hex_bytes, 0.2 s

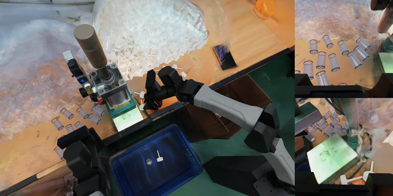R -6 675 227, -83 55 -9, 9 29 95, 34. L -235 651 70, -40 58 71, 87 0 49, 49. Camera 716, 0 93 36, 100 0 0

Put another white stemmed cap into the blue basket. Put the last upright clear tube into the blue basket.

7D38108218008008008717CA806824800800800596
